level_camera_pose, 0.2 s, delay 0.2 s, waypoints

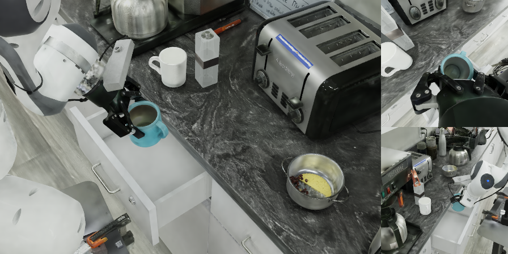R -107 840 772, 65 76 -2, -11 7 -99, 84. Camera 888, 0 74 67, 100 0 0
R473710443565576498489507401084

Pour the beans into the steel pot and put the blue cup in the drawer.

R471728447564577496486507401045
